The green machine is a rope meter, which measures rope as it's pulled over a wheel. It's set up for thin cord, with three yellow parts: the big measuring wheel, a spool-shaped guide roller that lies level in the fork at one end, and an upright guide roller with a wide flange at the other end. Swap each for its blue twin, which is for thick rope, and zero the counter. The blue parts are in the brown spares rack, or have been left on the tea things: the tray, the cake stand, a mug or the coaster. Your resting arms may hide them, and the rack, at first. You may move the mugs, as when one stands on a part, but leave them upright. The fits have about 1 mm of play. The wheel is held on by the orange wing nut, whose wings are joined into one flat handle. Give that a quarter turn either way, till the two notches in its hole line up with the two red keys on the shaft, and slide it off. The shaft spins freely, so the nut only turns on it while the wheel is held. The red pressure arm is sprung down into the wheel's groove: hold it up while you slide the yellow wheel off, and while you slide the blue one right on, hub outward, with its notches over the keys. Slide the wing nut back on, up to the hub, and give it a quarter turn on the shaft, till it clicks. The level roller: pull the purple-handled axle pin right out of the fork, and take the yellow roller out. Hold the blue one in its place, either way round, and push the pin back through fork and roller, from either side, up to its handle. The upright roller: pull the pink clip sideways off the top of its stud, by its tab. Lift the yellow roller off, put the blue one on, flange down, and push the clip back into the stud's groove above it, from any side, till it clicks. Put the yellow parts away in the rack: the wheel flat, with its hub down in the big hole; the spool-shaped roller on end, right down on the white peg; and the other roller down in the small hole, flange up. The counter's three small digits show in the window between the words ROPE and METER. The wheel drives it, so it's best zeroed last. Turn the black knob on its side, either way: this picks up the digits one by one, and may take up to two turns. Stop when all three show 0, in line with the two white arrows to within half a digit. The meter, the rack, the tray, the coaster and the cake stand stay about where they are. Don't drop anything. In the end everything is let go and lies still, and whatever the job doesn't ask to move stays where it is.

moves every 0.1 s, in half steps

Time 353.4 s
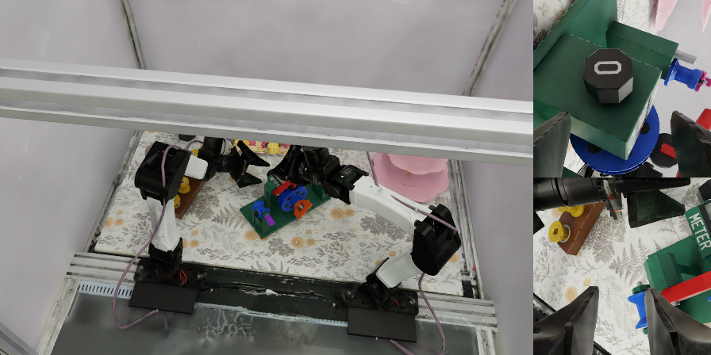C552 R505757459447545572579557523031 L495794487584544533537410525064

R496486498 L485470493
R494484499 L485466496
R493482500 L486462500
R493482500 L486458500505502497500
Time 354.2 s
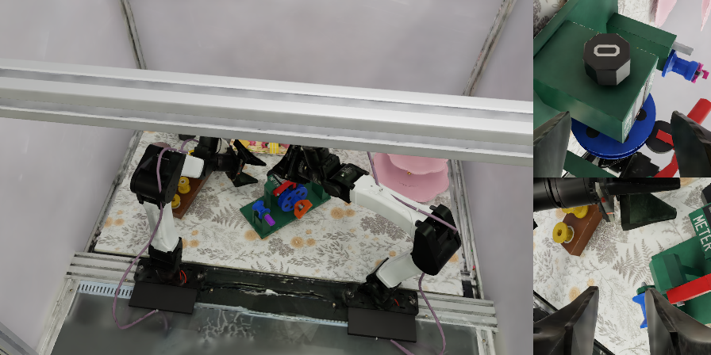C552 R504755459447544572579557523031 L492792486584545532537411527064

L496470505507504495500
L497470507507502495500
L497470507507502495500
L499472506507502495500
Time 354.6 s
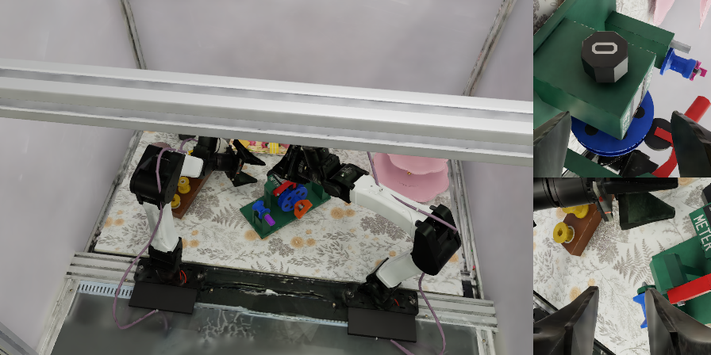C552 R504755459447544572578558523031 L491790486584544532537411526064

L501476504505502497500
L502486503
hold
hold
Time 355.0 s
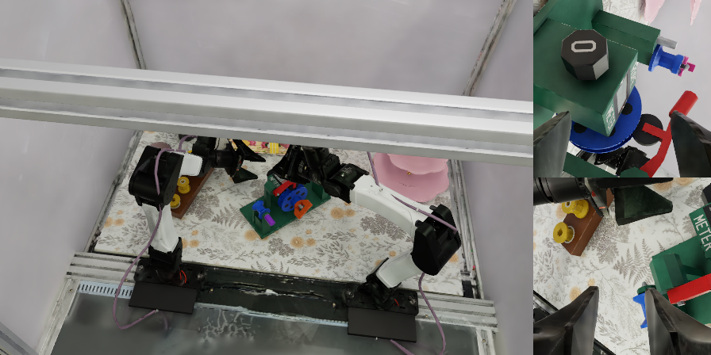C552 R504755459447544572578558523031 L492787487585542532535410524064

L500504500
hold
hold
hold
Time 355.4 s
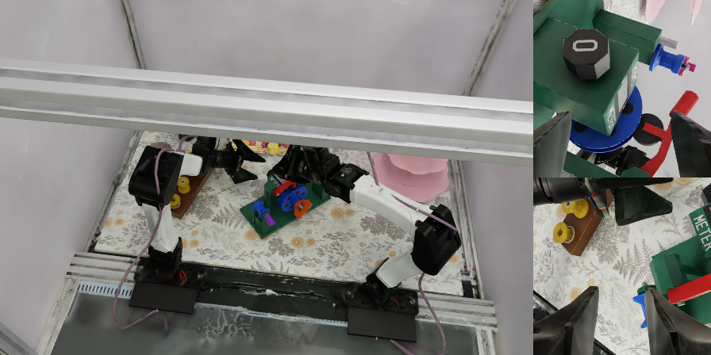C552 R504755459447544572578558523031 L491787486585542532536410524064

hold
hold
hold
hold
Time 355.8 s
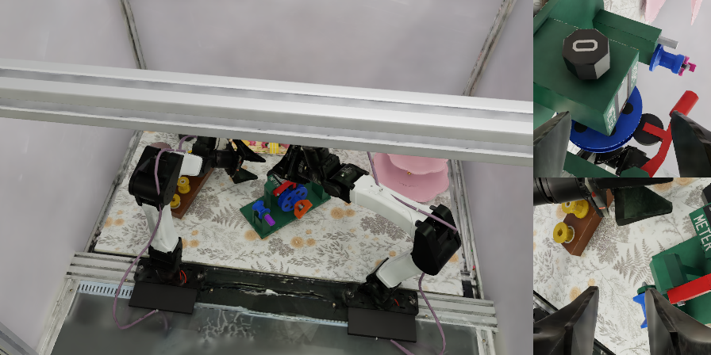C552 R504755459447544572578558523032 L491787486585542532536410524064

hold
hold
hold
hold
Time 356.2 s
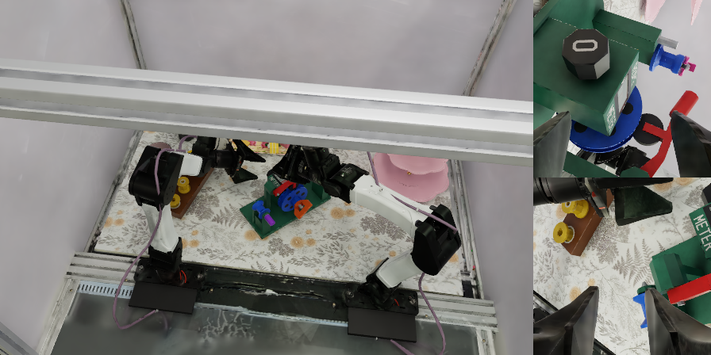C552 R504755459447544572578558523032 L492787486585542532536410524064

hold
hold
hold
hold
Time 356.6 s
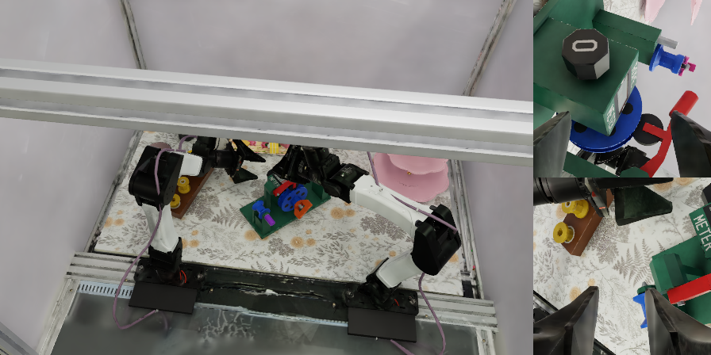C552 R504755459447544572578558523032 L492787486585542532536410524064

done
